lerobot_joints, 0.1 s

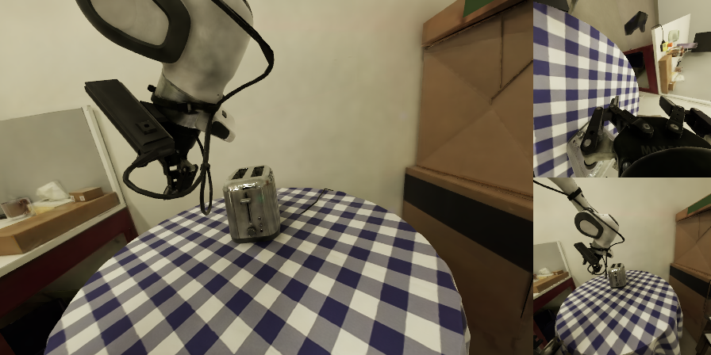R joints -1 23 -12 -125 59 119 -45, 520 37 257, 3 72 -70, 17 68 71, 88. Camera 247 -313 336, 90 34 -27, 32 -94 -14
{"j1.pos": -1.0, "j2.pos": 22.6, "j3.pos": -12.2, "j4.pos": -125.3, "j5.pos": 59.2, "j6.pos": 119.5, "j7.pos": -44.9, "grip.pos": 100}

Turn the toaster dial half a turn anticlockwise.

{"j1.pos": -2.8, "j2.pos": 35.6, "j3.pos": -15.7, "j4.pos": -116.2, "j5.pos": 72.2, "j6.pos": 117.4, "j7.pos": -62.0, "grip.pos": 100}
